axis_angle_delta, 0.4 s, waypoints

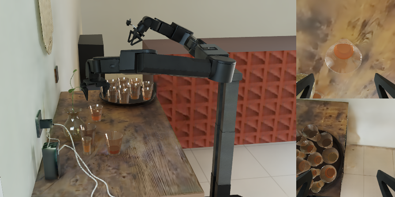R 401 -441 309, 64 9 -77, 14 -99 0, 98. L 610 87 133, 1 -2 -100, -92 -39 0, 90. Camera 506 1788 737, -9 -94 -34, -100 10 0

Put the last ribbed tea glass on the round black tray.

right position: 0.0 0.0 0.0; rotation: 0.43 0.35 -0.83 0.2; gripper: 10.0
left position: 0.3 -0.2 -1.4; rotation: 0.96 -0.21 -0.20 0.5; gripper: 9.1
